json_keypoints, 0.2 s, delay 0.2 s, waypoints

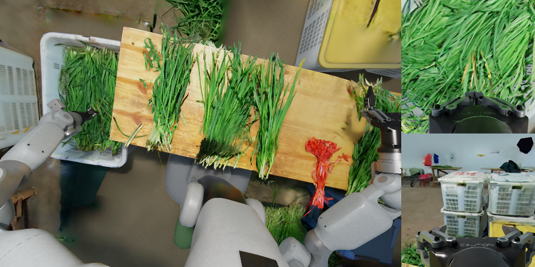R 541 -318 206, 92 28 -26, 29 -96 2, 101. L 128 684 -192, 5 9 -99, 78 -62 -1, 4. Camera 345 174 723, -18 -4 -98, 29 -96 -1
{"right": {"points": [430.1, -351.1, 237.4, 523.3, -259.7, 205.3, 558.8, -375.4, 207.2]}, "left": {"points": [122.0, 673.7, -72.8, 137.5, 676.9, -192.4, 118.9, 691.6, -192.0]}}

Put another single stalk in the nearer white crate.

{"left": {"points": [118.3, 676.3, -89.1, 132.4, 680.8, -208.7, 116.0, 693.7, -208.3]}}
